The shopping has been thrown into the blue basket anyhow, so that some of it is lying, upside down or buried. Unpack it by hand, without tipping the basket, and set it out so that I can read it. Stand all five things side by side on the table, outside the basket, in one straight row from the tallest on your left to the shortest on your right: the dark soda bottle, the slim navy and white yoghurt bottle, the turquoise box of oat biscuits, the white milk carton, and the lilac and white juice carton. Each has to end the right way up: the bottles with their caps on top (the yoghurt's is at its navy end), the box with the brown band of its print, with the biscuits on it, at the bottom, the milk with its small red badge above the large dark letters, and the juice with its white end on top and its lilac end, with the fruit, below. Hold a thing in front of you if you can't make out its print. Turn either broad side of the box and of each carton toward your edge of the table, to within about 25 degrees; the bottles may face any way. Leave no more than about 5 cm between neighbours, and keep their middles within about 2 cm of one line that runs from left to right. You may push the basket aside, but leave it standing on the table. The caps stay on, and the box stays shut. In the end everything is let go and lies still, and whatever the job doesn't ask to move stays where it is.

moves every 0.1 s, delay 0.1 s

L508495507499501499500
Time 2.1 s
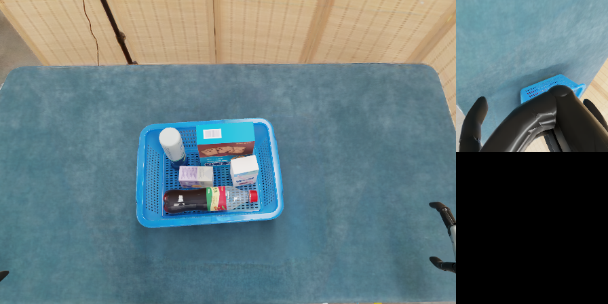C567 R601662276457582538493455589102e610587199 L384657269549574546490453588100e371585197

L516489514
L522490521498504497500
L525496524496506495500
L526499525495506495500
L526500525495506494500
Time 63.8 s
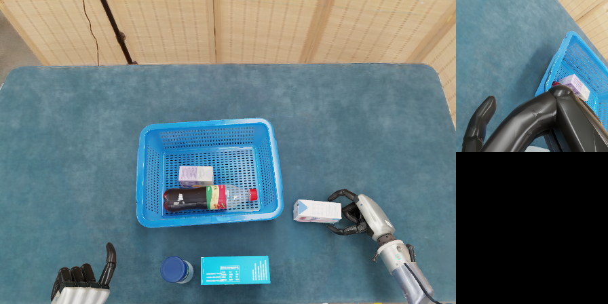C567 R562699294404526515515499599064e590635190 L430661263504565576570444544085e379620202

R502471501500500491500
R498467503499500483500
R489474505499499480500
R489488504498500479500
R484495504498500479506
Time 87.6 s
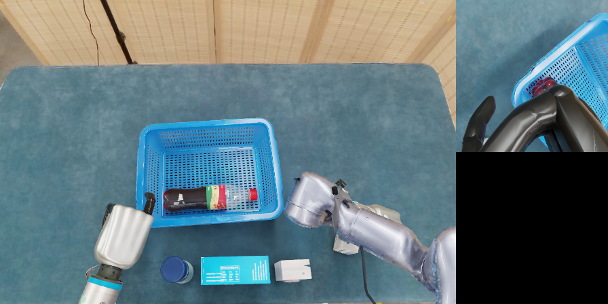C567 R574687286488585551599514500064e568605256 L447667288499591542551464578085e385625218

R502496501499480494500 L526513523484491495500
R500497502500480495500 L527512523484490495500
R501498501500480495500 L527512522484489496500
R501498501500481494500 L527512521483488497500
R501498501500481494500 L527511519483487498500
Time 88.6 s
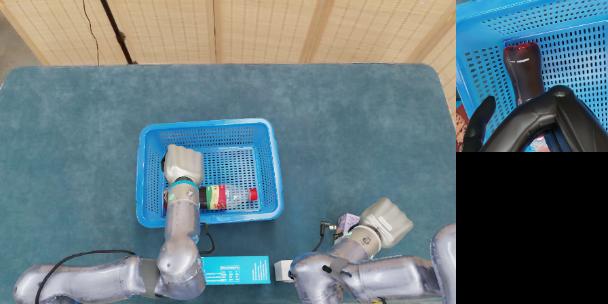C567 R575684286476590536577495564064e570599256 L471678309500599486511514598083e429626251

R500499501500489496500 L513502504491492500500e527475515
R499499500500489496500 L512504501492494500500e522476511
R498499501500486496500 L509506502491493502500
R499500500499488496500 L512505503492494500500
R499499500500489496505 L508506499495497500500
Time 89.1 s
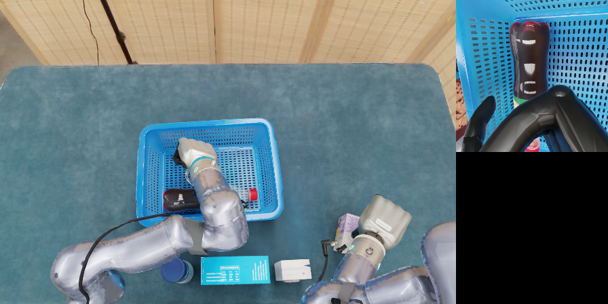C567 R575684286476593529559490580066e569599256 L477680311502595469495531595083e446616256

R499499500500489496505 L504508497
R499500500500489496500 L503508496e503495501
R499500500500492497500 L502506498e502493503
R499499500500490497500 L500505499
R498499500500487496500 L500505499
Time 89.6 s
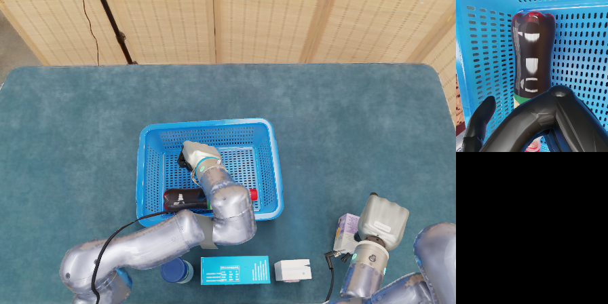C567 R575683287477594526545486588067e569599256 L479683310503594465493535594083e450613257

R499499500500488495500 L500506498
R499500499500494497500 L500504499
L500502499e502497501
hold
hold
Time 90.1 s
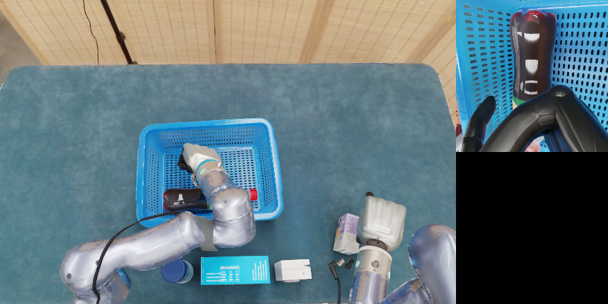C567 R575683286479595523531484594067e569600256 L479685309503594465493535594083e450614256

hold
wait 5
R500500500500492497505 L500510496
R500499500500484494505 L500521492
R500499499500481493500 L500525490
R500499499500481493500 L499521492
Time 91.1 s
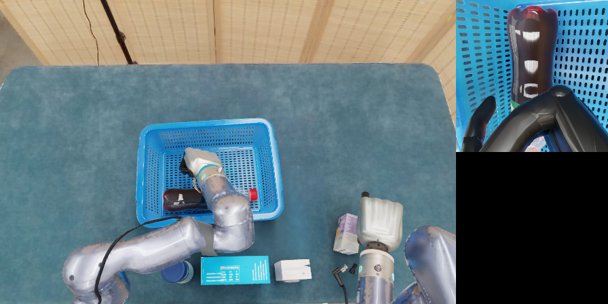C567 R574683287481596520516483597069e568601256 L479690308503594466493534594083e450615256

R500500499500482493500 L498516494e503500499
R500500499501482493500 L499514494e503497500
R500500499501482492500 L498511497499500501495
R501500499501481492500e510505495 L499510497499500501495
R500499499501481493500e514503494 L500507496499500500460
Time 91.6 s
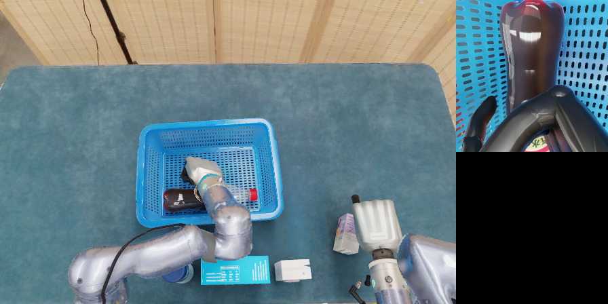C567 R573682286488598516480482596069e568604256 L479697306503594465493535594079e451616255

R501498498501482493500 L501503498500500500460
R501498499502482492500 L499501499500500500460
R500499499502482493500 L499501500500500500460e501492503
R500500497501482493500e515498493 L499501500500500500460e502491504
R500499497502481492500e519494492 L499500500500500501460
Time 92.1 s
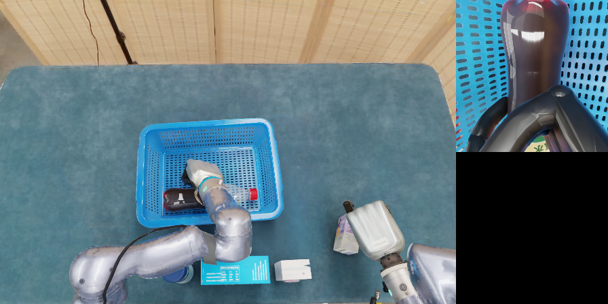C567 R573682286496599516447484583069e571605254 L479698305503594465493535593053e451616255

R502498498502482493500 L499498500
R501499498501482493500 L499497500
R501498498502482493500 L498482500500501498490
R501497498502482493500e514492494 L497469502500501496490
R501498498501489495500e515489494 L495476504e484479512
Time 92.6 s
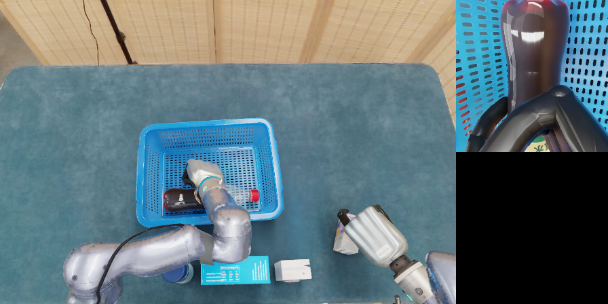C567 R572681285503598519421491560069e576604252 L480694304504593465495536593053e448614257

R502498499501493497500 L493482501500501495490e478481511
R500499499501493497500 L494482498499503493490
R501499499501493497500 L492481502499502493490
R501499500501494498500e509493496 L493486500499501495490
R501499500500495498500e510491495 L496489499499501496490
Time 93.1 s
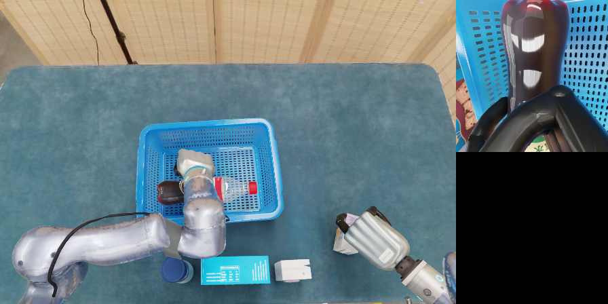C567 R571681284506597522412495547069e580602250 L477683305513593464502536593053e436607261

R502499500500497498500 L496491498499501496490
R501501500501495498500 L497496499
R501505499501493497500 L498500498
R501508497501492497500 L500502497
R500508497501492497500 L499502498
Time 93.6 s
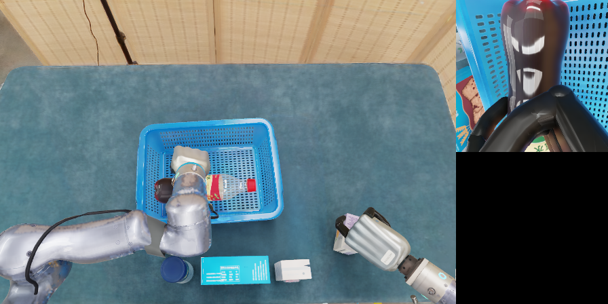C567 R572681284507597524407498538069e582601249 L476680306517592464505536593053e431605261

R500507497500493497500e506500495 L499502498
R500504499500497498500e506497496 L499502497
R502500501
hold
hold
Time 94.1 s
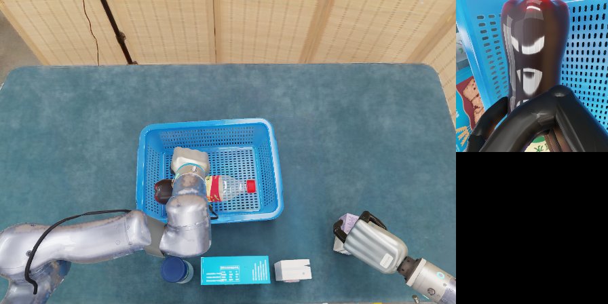C567 R571684283508597525405500531069e584601248 L476680305517592463504536593053e430605261

hold
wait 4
L496487499500502494490
L492474497500504488490
L486464494500504484490
L485462488500504482490
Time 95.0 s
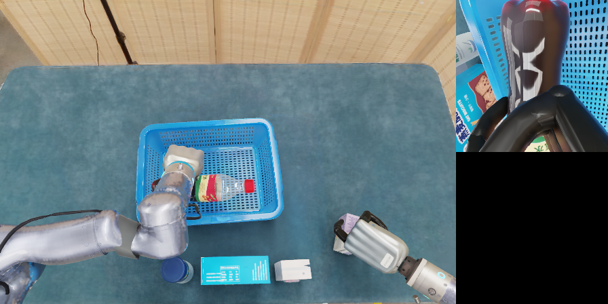C567 R571683283509596525405500531069e584601247 L474673304525589462512535593053e420603259

L484463483500504480490
L483465480500503479490
L483471477499502481490
L484476477499501482490
L484481475499500482490
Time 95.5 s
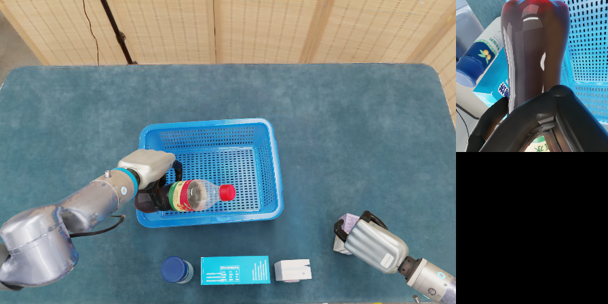C567 R571683283509596525405500531069e584601247 L466657294550577460529529591053e390600243

L483484475499499481490
L482491473498498481490
L482494472497497480490e476505433
L483501472497496480490e484506431
L484505474497494479490
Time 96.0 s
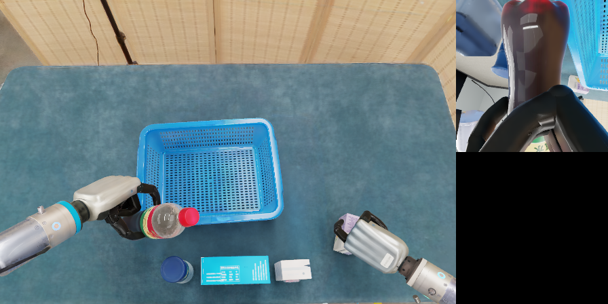C567 R571683283509596525405500531069e584601247 L456653279570557458537521590053e375605213

L486513475497493478490
L487515478497492477490
L490518480497491476490
L492520480498491476490
L493522482499491477490
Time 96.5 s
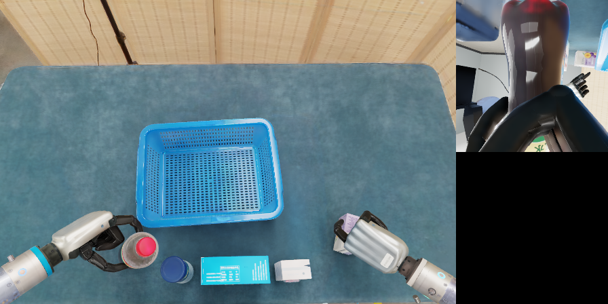C567 R571683283509596525405500531070e584601247 L447663266588531464535510593053e381620183

L495521484500491478490
L499510491499494485490
L500508493500496489490
L499511494502497489490
L499509495500497491490
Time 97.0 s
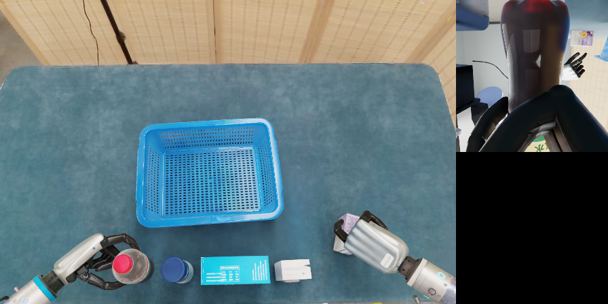C567 R571683283509596525405500531070e584601247 L445674260596509473527502596053e397634174

L501505498500498494490
L502505499501499495490
L501507499501499496490
L502502501501499496490
L502502501501499497490e495498503
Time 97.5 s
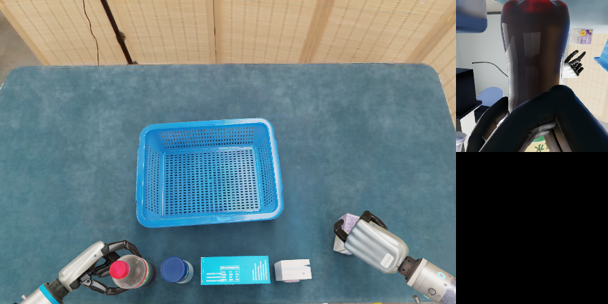C567 R571683283509596525405500531070e584601247 L444680258597502476524501597053e401638176

L502502501e494497504
L502501501
L502501501
L502502501
L503502501
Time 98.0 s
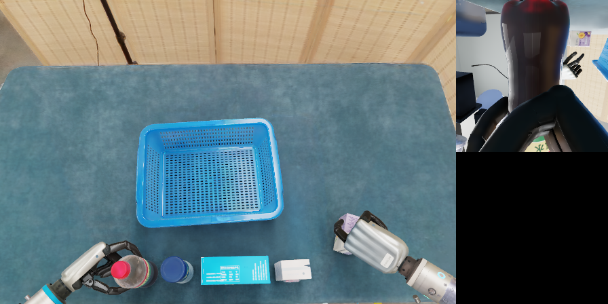C567 R571683283509596525405500531070e584601247 L444683258597502476524501597053e400637177

L503498501
L502498501e496498501
L501498501e496498501
L501498500
L501498500
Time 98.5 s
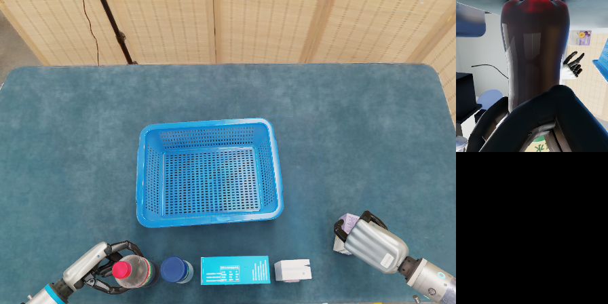C567 R571683283509596525405500531070e584601247 L444684259597501476524500597053e399637178

L501498500
L501498500
L501498500
R499509498 L501498500500500499540
R499517496 L501498500500500499540
R498521496 L501498500500500499531
R498519498 L500502500500500501511
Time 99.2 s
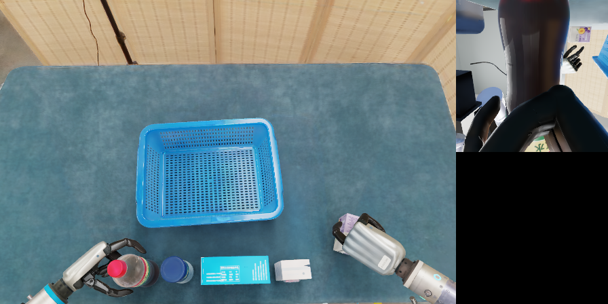C567 R571687282509596525405501531070e584605246 L444682259597499476524499597079e399637178

R498517498 L499501500500500501506e493495500
R499515498 L498500500e492494500
R499513498500500501480 L493485502
R499511499500500501480 L489472503
R498506499499500500493 L490481502
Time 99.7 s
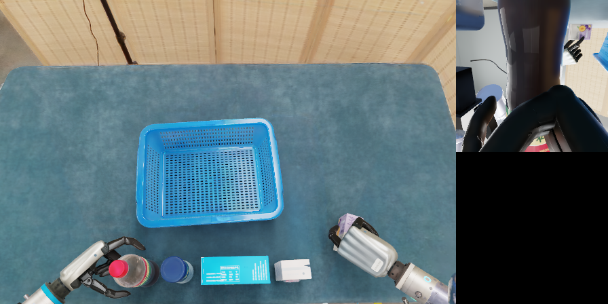C567 R571695281508596525405500531061e585611243 L444678259597499476524499597085e396634176

R498502500500500500460 L488482502501498504500
R499500500500499500460 L485474503501496505500
R500501500500500500469 L483471503503496506500
R499500500500500500469 L489471502504496508500e501485479
R499500500500500500469 L496467500505496509500e504484476
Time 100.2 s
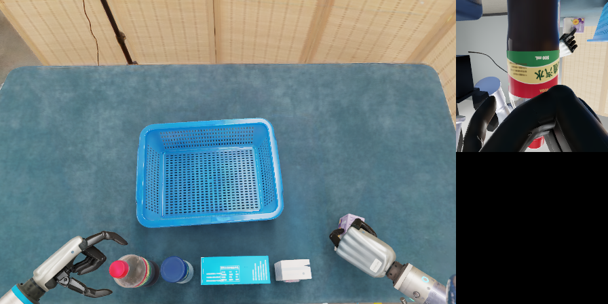C567 R571696281509597525405501531037e585612243 L438665260598505480520498598085e392626170

L498474499505496509500
L493480501502497505500
L490483502500498503500
L491486502
R500496500 L495494501
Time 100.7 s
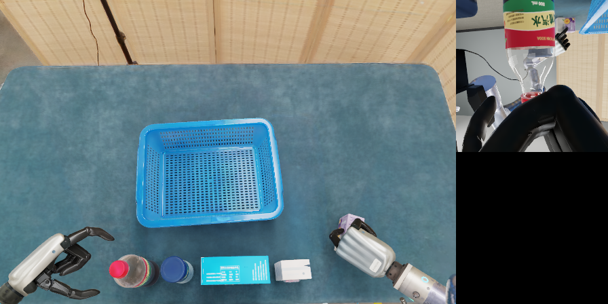C567 R571696281509597525405501531037e585612243 L437653260598514485516495599085e392620163

R500491500 L497499501
R500488499499501502490
R500489500498502504490
R500491499498503504490
R500491499499503504490
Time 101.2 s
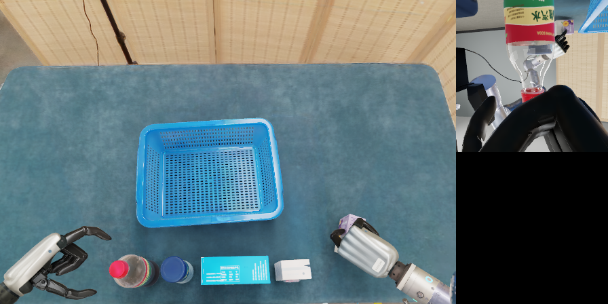C567 R571693280506598521406498533037e585609244 L436652260598515485516495599085e392619163

R499490499499503504490
R500490500499503504490
R500493501499502503490
R500495501
R500497501
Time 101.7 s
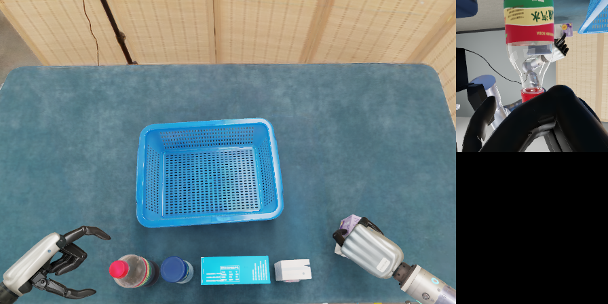C567 R570690279501598518407494537037e586607244 L435652260598516485516495599085e391619163

R500498502
R500498502
R500498502
R501498501
hold
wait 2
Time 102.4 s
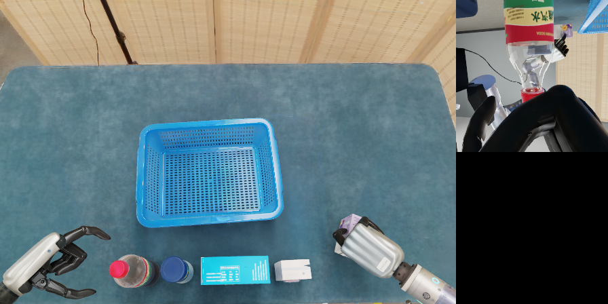C567 R570689280501598519407494537037e586607244 L435652260598516485516495599085e391619163

hold
R499499499498501502490
R499498498497503505490
R497497495494506510490
R496497492492509513490
R497496492491510514490
R497496493490510514490
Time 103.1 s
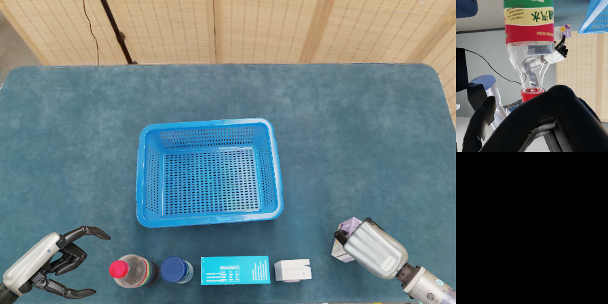C567 R569688277486599509414484548037e587606243 L435652260598516485516495599085e391619163

R497496493491510513490
R497497493491510514490e510494492
R497498492490510514490e511494491
R498498493489509513490
R496499492489509514490
